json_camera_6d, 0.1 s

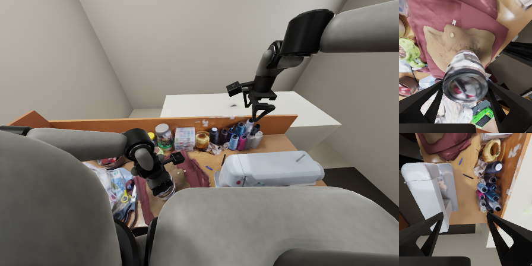R 200 -82 430, 0 70 72, -1 -72 70, 89. L -157 190 449, -3 67 74, 58 62 -53, 83. Base. Camera 653, 0 -70 -72
{"right": {"position": [0.200, -0.082, 0.430], "rotation": [-1.000, 0.005, -0.007, -0.008, -0.719, 0.695], "gripper": 0.089}, "left": {"position": [-0.157, 0.190, 0.449], "rotation": [0.814, -0.414, 0.409, 0.581, 0.615, -0.533], "gripper": 0.083}, "base": [0.000, 0.000, 0.000]}

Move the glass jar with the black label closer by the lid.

{"right": {"position": [0.200, -0.082, 0.430], "rotation": [-1.000, 0.005, -0.006, -0.008, -0.718, 0.696], "gripper": 0.089}, "left": {"position": [-0.156, 0.192, 0.451], "rotation": [0.814, -0.414, 0.407, 0.580, 0.615, -0.534], "gripper": 0.042}, "base": [0.000, 0.000, 0.000]}
